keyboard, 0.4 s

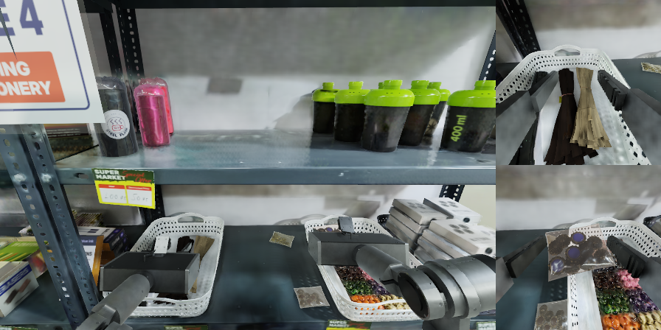R 214 352 468, 5 41 91, 100 0 -5, 72. L -182 383 453, 3 36 93, 100 0 -4, 47. Base. Camera 516, 0 33 94, 100 1 0

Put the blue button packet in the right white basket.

R> d71 f88 w24 k13 x40 B 0 0 0.1
